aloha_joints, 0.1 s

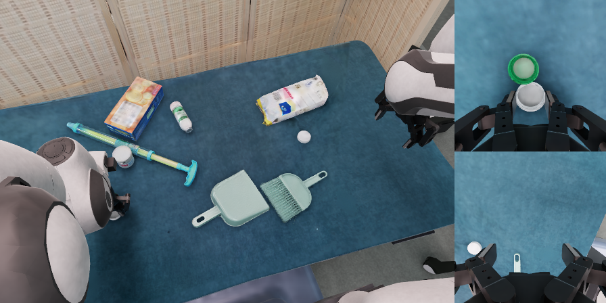R joints -14 -16 -16 -150 -6 135 8, 356 -457 202, 0 0 -100, -98 -20 0, 85. L joints -5 18 5 -145 -4 163 -29, 453 251 21, 0 1 -100, -23 -97 -1, 37. Camera 95 51 840, 46 -16 -87, -33 -95 0
[-0.092, 0.310, 0.079, -2.537, -0.073, 2.843, -0.501, 0.43, -0.248, -0.284, -0.287, -2.627, -0.110, 2.350, 0.143, 1.00]

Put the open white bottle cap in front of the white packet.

[-0.096, 0.290, 0.083, -2.540, -0.067, 2.827, -0.506, 0.14, -0.248, -0.284, -0.287, -2.627, -0.110, 2.350, 0.143, 1.00]
